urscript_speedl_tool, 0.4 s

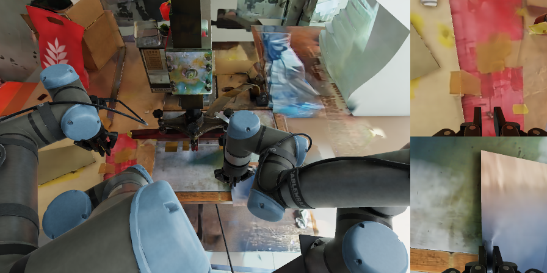R 86 717 348, 0 100 -1, 100 0 10, 9. L -347 628 423, 0 100 0, 99 0 14, 17. Camera 739, -1 79 61, 100 1 0

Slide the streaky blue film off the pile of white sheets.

speedl(in_tool([0.002, -0.022, 0.014, 0.00, 0.00, 0.00]), a=5) # right
rq_move(255) # right
speedl(in_tool([0.000, 0.000, 0.000, 0.00, 0.00, 0.00]), a=5) # left
rq_move(208) # left
